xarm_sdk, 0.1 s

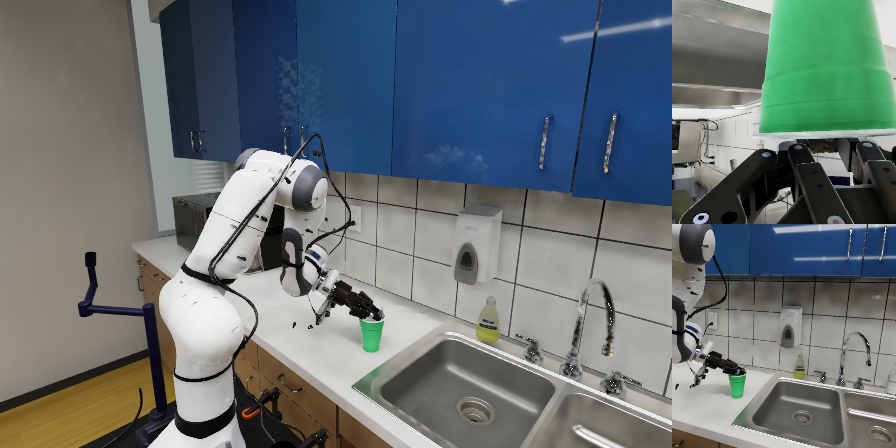R 583 24 123, 45 -78 -43, 87 50 0, 27. Camera -239 -634 675, 67 70 -23, 72 -69 0
arm.set_servo_cartesian([583.2, 23.8, 123.3, 179.5, 64.3, 119.5])
arm.set_gripper_position(266)

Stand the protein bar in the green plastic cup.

arm.set_servo_cartesian([583.0, 24.5, 121.4, 179.8, 64.7, 119.7])
arm.set_gripper_position(1)
